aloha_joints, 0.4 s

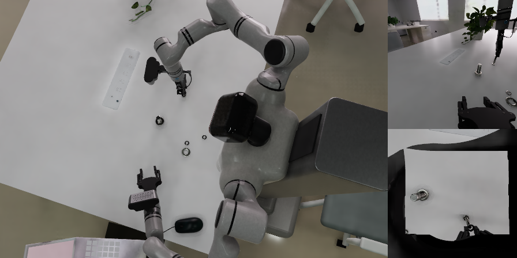R joints 51 87 -134 -76 -106 -85 216, 288 -208 75, -15 -2 -99, 17 -98 0, 18. L joints 1 -84 120 79 57 42 -79, 310 162 94, 42 -72 -54, -86 -50 0, 47. Camera 107 224 1288, 7 -23 -97, -95 -31 0
[0.022, -1.465, 2.088, 1.387, 0.987, 0.731, -1.383, 0.76, 0.888, 1.517, -2.331, -1.324, -1.845, -1.488, 3.771, 0.28]

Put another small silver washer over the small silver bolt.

[0.022, -1.465, 2.088, 1.387, 0.987, 0.731, -1.383, 0.78, 0.881, 1.533, -2.342, -1.305, -1.857, -1.471, 3.761, 0.13]
